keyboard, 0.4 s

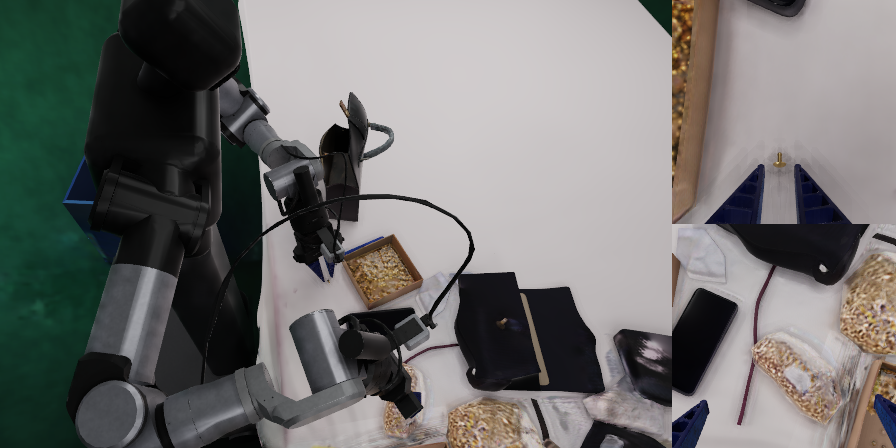R 113 881 300, 48 82 31, 54 0 -84, 103. L -23 1078 597, 25 86 -43, -86 0 -51, 21. Camera 1095, 0 82 57, 100 0 0

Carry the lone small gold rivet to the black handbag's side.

L> f4 x1
